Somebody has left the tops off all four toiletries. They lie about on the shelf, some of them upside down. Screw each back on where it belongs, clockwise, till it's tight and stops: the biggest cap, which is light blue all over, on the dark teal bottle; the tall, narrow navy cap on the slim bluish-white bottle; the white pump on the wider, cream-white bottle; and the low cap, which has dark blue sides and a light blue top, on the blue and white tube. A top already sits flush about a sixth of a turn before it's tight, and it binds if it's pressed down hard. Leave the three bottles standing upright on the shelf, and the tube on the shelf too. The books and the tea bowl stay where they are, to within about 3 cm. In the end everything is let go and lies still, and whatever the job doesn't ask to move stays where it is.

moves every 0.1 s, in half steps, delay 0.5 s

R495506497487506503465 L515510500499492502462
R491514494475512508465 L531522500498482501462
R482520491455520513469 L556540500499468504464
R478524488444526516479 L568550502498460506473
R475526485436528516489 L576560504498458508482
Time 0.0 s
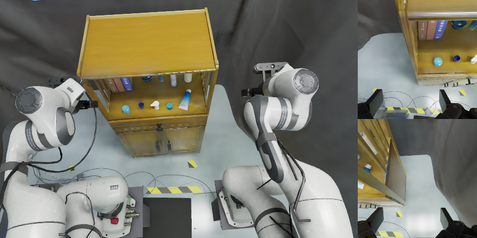C563 R580695379497587549600501506088e575651228 L399695365496587549600501506088e429651216

R474524487437528518500 L577560508498458506492
R474526483437530518500 L574562516503460503500
R471524484437530518500 L575566522505462505500
R467526483435528518500 L567574535509468505500
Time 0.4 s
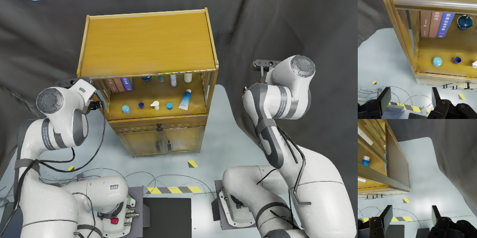C563 R578699376494596529599508494059e574642238 L407701365488588546597502522062e433652216

R467526485433528519500 L562578548511474505500
R465528484431530519500 L554578562514482504500
R460526485433530519500 L552578570514486504500
R455528484431530519500 L550572575510490501500
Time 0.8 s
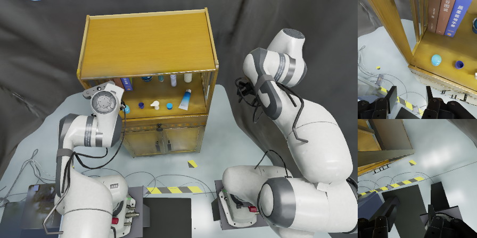C563 R572706372483598486594511467053e573628264 L423713366472587540586505550050e443651221

R451530481431530519500 L548570575506492500500
R449534482428528520500 L548562575504494501500
R446534484429528518500 L549560571502494501500
R449534489427528518500 L540548558
